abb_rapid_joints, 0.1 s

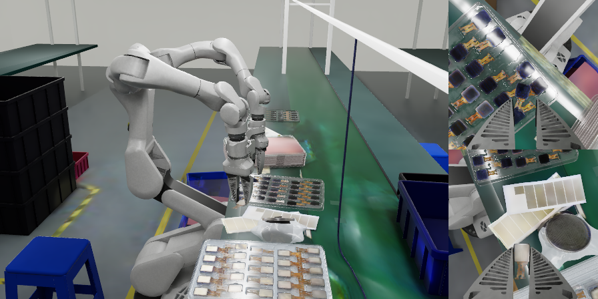R joints 62 -68 -162 -111 45 -41 50, 447 -375 135, 7 11 -99, 92 -39 2, 31. L joints -23 30 128 -100 -19 12 -58, 482 93 57, 0 -1 -100, -68 73 0, 44. Camera 526 -1767 831, -9 93 -34, 99 10 0
T_ROB_R: MoveAbsJ [62.1,-67.9,-162.5,-110.5,45.3,-41.0,49.5], vmax, fine, tool0;
T_ROB_R: g_MoveTo 30.7;
T_ROB_L: MoveAbsJ [-22.6,30.3,127.8,-99.9,-18.8,12.3,-58.4], vmax, fine, tool0;
T_ROB_L: g_MoveTo 44.4;

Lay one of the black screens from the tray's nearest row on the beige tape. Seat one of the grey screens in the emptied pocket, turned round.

T_ROB_R: g_MoveTo 27.9;
T_ROB_L: MoveAbsJ [-22.0,27.8,128.2,-99.3,-14.9,5.8,-58.4], vmax, fine, tool0;
T_ROB_L: g_MoveTo 46.0;
